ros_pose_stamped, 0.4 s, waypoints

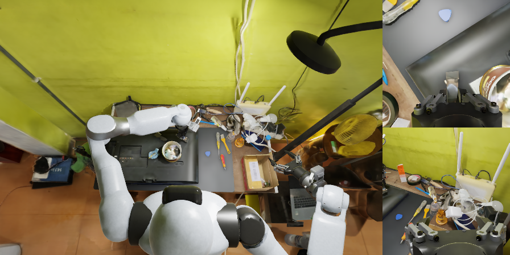R 301 -435 277, 75 33 -58, 41 -91 2, 90. L 462 24 84, 0 0 -100, -87 50 0, 21. Camera 8 -16 1235, 41 -1 -91, 1 -100 1
right_pose: {position: {x: 0.3010, y: -0.4352, z: 0.2774}, orientation: {x: -0.867, y: -0.192, z: -0.451, w: 0.090}}
right_gripper: {position: 0.0898}
left_pose: {position: {x: 0.4619, y: 0.0243, z: 0.0835}, orientation: {x: -0.500, y: 0.866, z: 0.000, w: 0.001}}
left_gripper: {position: 0.0211}

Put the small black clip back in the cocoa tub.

left_pose: {position: {x: 0.4224, y: 0.0520, z: 0.1569}, orientation: {x: -0.579, y: 0.815, z: -0.003, w: -0.002}}
left_gripper: {position: 0.0149}
